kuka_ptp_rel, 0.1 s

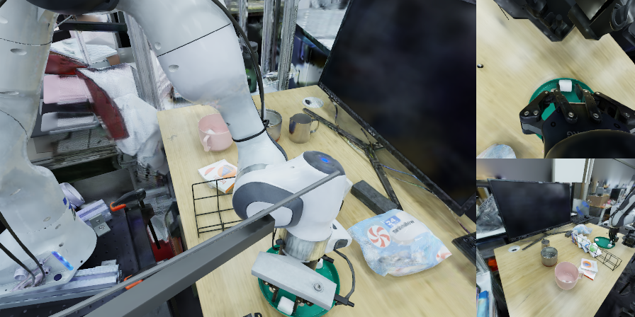R joints -9 31 -24 -128 1 152 -69, 409 -326 26, -19 -14 -97, -60 80 0, 42. Camera 202 -527 667, 33 68 -66, 90 -43 0

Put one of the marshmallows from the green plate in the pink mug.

GRIP(41.8)
